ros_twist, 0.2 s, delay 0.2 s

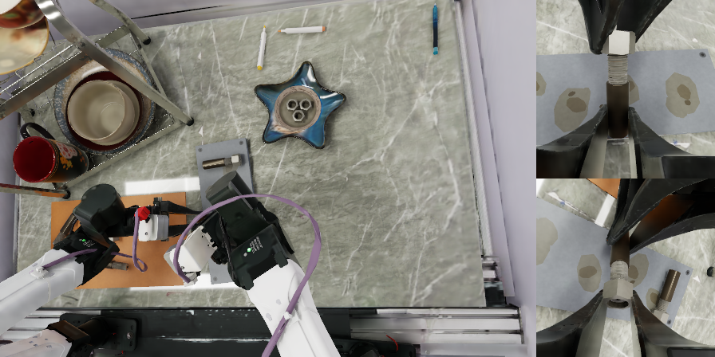R 283 -9 106, -6 72 -69, 77 48 43, 25. L 277 42 69, 7 -96 -28, -100 -8 4, 21. Camera 304 -194 707, 10 15 -98, 3 -99 -14

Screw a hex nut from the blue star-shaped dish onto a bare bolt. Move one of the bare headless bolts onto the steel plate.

right_twist: {linear: {x: -0.003, y: 0.000, z: 0.003}, angular: {x: -0.14, y: 1.15, z: -1.13}}
right_gripper: {position: 0.000}
left_twist: {linear: {x: 0.007, y: 0.004, z: 0.001}, angular: {x: 0.01, y: -0.01, z: 0.03}}
left_gripper: {position: 0.000}
